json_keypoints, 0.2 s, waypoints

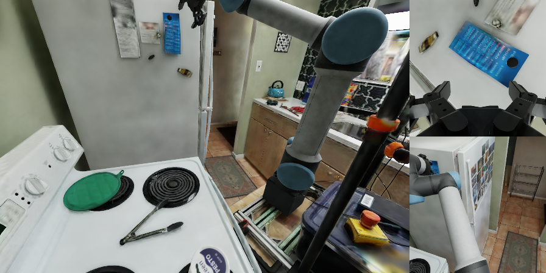R 541 263 677, 84 -9 -53, 51 44 74, 85. Camera -249 710 531, 72 -54 -45, -57 -82 6
{"arm": {"points": [439.6, 273.0, 740.5, 514.2, 239.6, 638.2, 567.6, 285.5, 715.7]}}

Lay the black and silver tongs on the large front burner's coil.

{"arm": {"points": [436.5, 424.0, 600.1, 504.2, 389.5, 493.5, 530.3, 483.8, 531.1]}}
